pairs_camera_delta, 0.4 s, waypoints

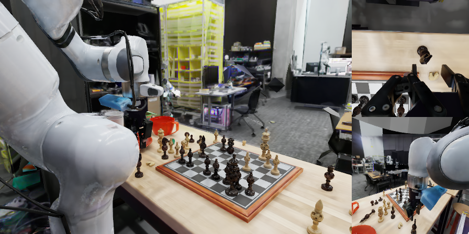R -126 92 744, 0 97 24, -68 -18 71, 44. Camera 395, -1 -97 -25

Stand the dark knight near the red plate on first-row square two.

position x=-5 y=+67 z=+14 rotation rx=+0.4 ry=+1.3 rz=-0.6 grip=+1
